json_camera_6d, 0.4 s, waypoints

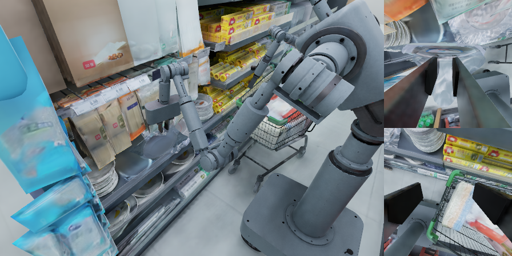R 378 -282 1303, -31 67 68, 43 -54 73, 88. L -130 14 947, -12 68 73, 83 -34 45, 21. Camera 850, 0 -79 -61
{"right": {"position": [0.378, -0.282, 1.303], "rotation": [-0.849, -0.514, 0.126, 0.432, -0.536, 0.725], "gripper": 0.088}, "left": {"position": [-0.130, 0.014, 0.947], "rotation": [-0.548, -0.655, 0.520, 0.828, -0.339, 0.446], "gripper": 0.021}}

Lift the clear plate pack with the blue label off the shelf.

{"right": {"position": [0.292, -0.189, 1.235], "rotation": [-0.791, -0.574, -0.213, 0.212, -0.584, 0.783], "gripper": 0.088}, "left": {"position": [-0.013, -0.048, 1.007], "rotation": [-0.238, -0.707, 0.666, 0.971, -0.149, 0.188], "gripper": 0.000}}
